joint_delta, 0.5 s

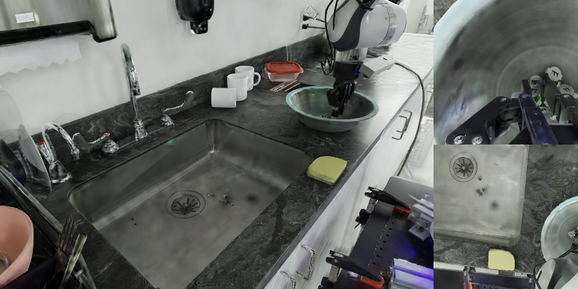R joints -19 4 -20 -145 3 148 -28, 354 -297 185, 0 0 -100, 26 96 0, 20. Camera 193 590 572, 50 -69 -52, -82 -57 -3

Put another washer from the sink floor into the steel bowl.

R510455505500473459552520
